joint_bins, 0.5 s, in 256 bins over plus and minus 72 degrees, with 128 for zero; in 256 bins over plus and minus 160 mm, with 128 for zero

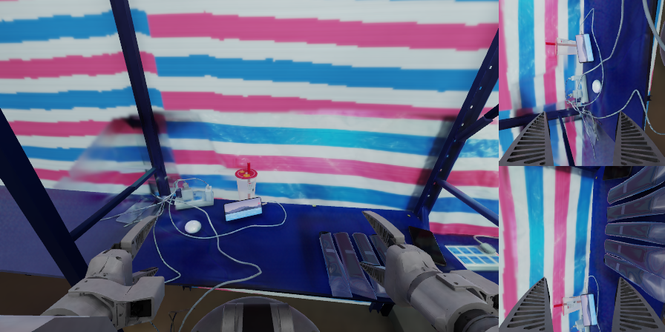R joints -153 18 13 -165 98 -21 -26, 114 -260 183, 93 0 -36, -36 0 -93, 119. L joints 153 -17 -14 -164 83 -21 -27, 108 260 173, 93 0 -38, -38 3 -93, 119. Base. Camera -241 25 565, 89 0 -46, 0 -100 0

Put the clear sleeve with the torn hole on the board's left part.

128 128 128 128 128 128 128 253 128 128 128 128 128 128 128 253 132 130 128
